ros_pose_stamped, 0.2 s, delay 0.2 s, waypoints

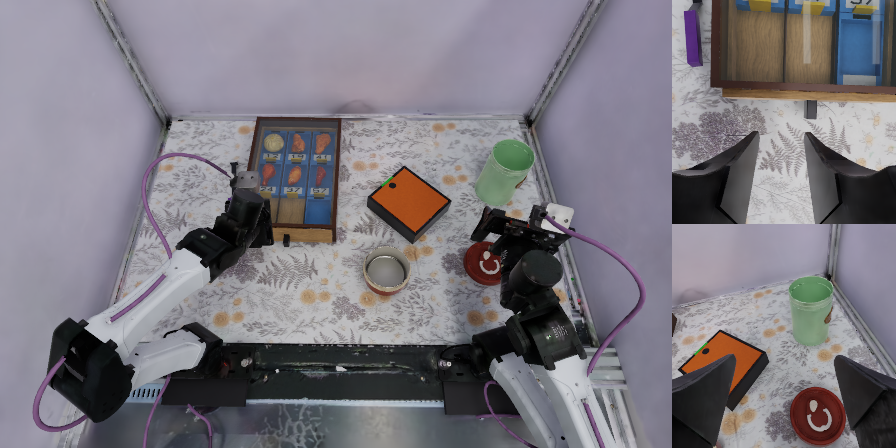R 226 -318 292, 98 -22 -3, -22 -97 -10, 87. L 274 197 154, 75 -5 -66, 0 -100 7, 41. Camera -174 -3 966, 49 3 -87, 1 -100 -2
right_pose: {position: {x: 0.2257, y: -0.3180, z: 0.2916}, orientation: {x: 0.707, y: -0.116, z: 0.697, w: 0.041}}
right_gripper: {position: 0.0870}
left_pose: {position: {x: 0.2742, y: 0.1967, z: 0.1537}, orientation: {x: 0.912, y: 0.012, z: 0.409, w: 0.032}}
left_gripper: {position: 0.0405}

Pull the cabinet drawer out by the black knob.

left_pose: {position: {x: 0.2798, y: 0.1685, z: 0.1211}, orientation: {x: 0.932, y: 0.012, z: 0.363, w: 0.020}}
left_gripper: {position: 0.0400}
